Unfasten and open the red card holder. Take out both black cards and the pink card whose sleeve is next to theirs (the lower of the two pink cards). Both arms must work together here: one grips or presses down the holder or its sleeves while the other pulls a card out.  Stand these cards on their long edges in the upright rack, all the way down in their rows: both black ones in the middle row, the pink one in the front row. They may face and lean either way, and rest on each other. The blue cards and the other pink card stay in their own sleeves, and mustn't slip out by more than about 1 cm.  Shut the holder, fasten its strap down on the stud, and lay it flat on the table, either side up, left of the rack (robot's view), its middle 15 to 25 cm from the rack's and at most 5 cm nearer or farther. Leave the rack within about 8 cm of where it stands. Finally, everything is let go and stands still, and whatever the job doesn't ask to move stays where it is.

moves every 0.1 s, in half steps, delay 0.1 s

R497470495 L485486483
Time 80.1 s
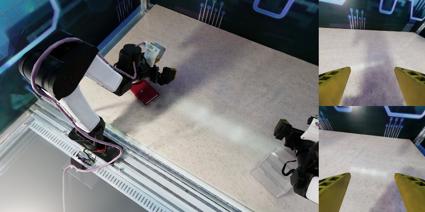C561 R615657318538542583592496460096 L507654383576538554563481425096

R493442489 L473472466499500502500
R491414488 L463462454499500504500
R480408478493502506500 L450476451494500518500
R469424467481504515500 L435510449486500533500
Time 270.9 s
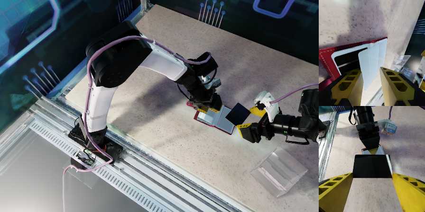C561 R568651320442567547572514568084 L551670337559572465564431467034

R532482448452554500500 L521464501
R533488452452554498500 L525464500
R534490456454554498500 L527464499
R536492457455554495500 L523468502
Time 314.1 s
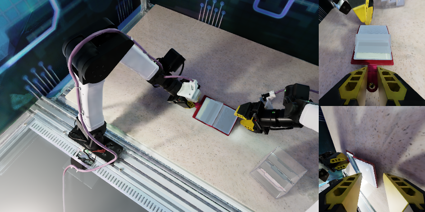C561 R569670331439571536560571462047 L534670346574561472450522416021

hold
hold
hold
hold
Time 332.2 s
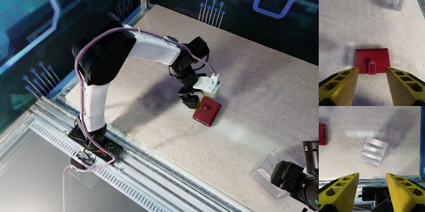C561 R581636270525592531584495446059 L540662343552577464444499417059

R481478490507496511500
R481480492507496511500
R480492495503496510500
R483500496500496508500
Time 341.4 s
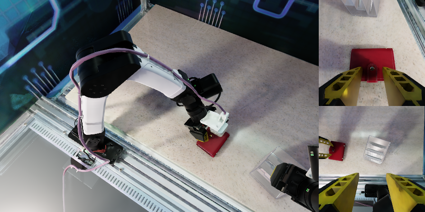C561 R579633269520592535585501447059 L544670314548577458434500425045

L488466509
L481452515496500499515
L478434518494502493515
L473422532487500481508
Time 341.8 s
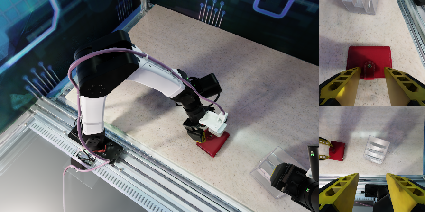C561 R579633269520592535585501447059 L541669315545579458435497424059

L470420537479502468500
L459426533472506462500
L455434526469510461500
L461430525469512454500
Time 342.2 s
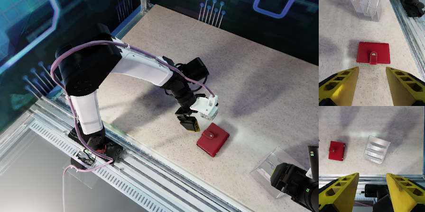C561 R579633269520592535585501447059 L534661323555569452438494421059

L465422524470512448500
L478432512480512456500
L493444498489512466500
L503454487497512474500
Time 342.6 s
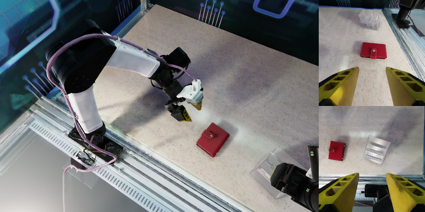C561 R579633269520592535585501447059 L530657328563555445438493422059

L503460489498510478500
L502464491501508481500
L502466493501508481500
L502472493500506485500
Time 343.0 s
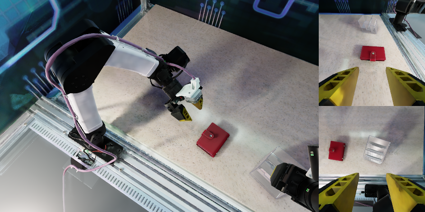C561 R579633269520592535585501447059 L530653327565550443435497424059

L501484496500504492500
L499496498
hold
hold
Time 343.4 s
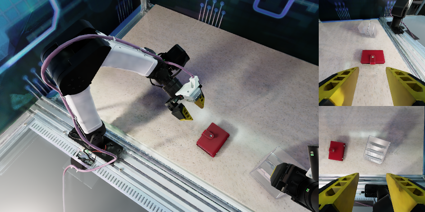C561 R579633269520592535585501447059 L530651326566548442434499425059

hold
hold
hold
hold
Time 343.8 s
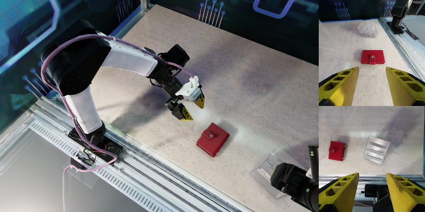C561 R579633269520592535585501447059 L530651326566548442434499425059

hold
hold
hold
hold
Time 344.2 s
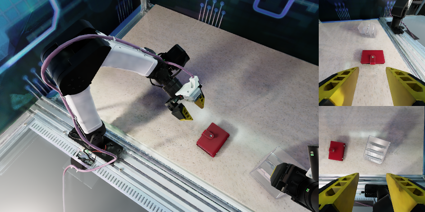C561 R579633269520592535585501447059 L530651326566548442434499425059

hold
hold
hold
hold
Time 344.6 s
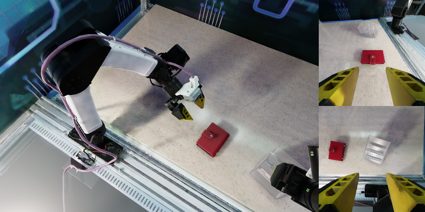C561 R579633269520592535585501447059 L530651326566548442434499425059

done
